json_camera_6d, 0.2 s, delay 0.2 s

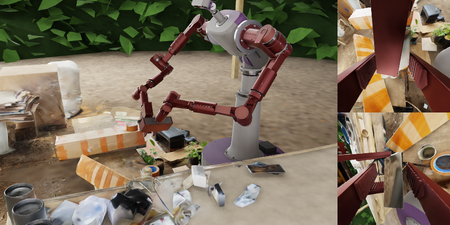R -114 118 1857, 14 87 -47, -23 49 84, 46. L -109 120 1846, -34 49 80, 91 -5 41, 45. Camera 1058, 0 -94 -34
{"right": {"position": [-0.114, 0.118, 1.857], "rotation": [-0.964, 0.014, -0.265, -0.225, 0.486, 0.844], "gripper": 0.046}, "left": {"position": [-0.109, 0.120, 1.846], "rotation": [-0.242, -0.870, 0.429, 0.909, -0.049, 0.414], "gripper": 0.045}}

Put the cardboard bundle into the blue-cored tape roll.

{"right": {"position": [-0.114, 0.119, 1.856], "rotation": [-0.964, 0.015, -0.265, -0.225, 0.486, 0.844], "gripper": 0.040}, "left": {"position": [-0.108, 0.120, 1.846], "rotation": [-0.243, -0.870, 0.430, 0.909, -0.049, 0.415], "gripper": 0.040}}
